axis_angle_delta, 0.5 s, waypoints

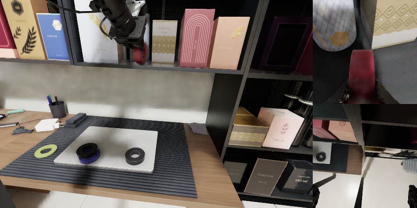R 257 -254 703, 47 5 -88, 7 -100 -2, 94. L 399 113 405, 82 -21 -54, -25 -97 0, 24. Camera -81 11 398, 92 7 -38, 9 -100 4

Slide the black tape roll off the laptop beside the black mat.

right position: -0.4 5.0 -6.0; rotation: 0.03 -0.53 0.85 15.7
left position: -0.4 0.2 -0.4; rotation: 0.30 0.95 -0.09 1.1; gripper: 1.1
